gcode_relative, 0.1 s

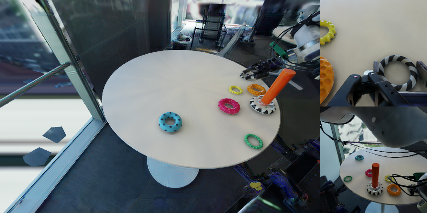R 623 -298 14, 52 63 -58, 77 -63 0, 61. Camera 279 494 462, 60 -34 -72, -50 -87 0

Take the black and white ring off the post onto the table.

G91 G1 X0.4 Y-0.1 Z-0.2 A0.0 B0.0 C0.0 S50.6
